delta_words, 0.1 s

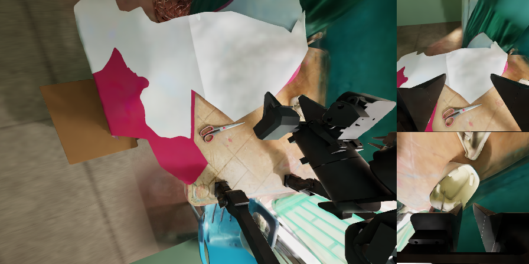R 807 300 -75, 27 96 9, 40 -20 89, 21. L 251 215 51, 3 61 79, 100 -2 -2, 86. Camera 515, 25 97 -7, 97 -25 0

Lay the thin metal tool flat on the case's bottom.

R right 11 down 6 near 24 tipnear 2 ccw 3 tipright 2 open 1 L right 0
